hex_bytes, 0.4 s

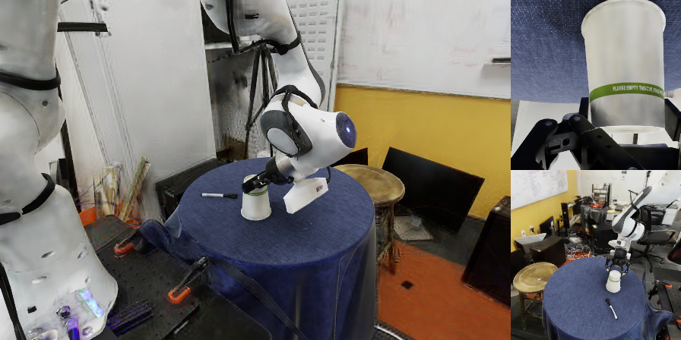R -15 385 675, -52 64 57, -74 0 -67, 70. Camera 475, -2 45 89, 100 3 0

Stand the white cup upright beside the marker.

8057FF7FB80080080033C
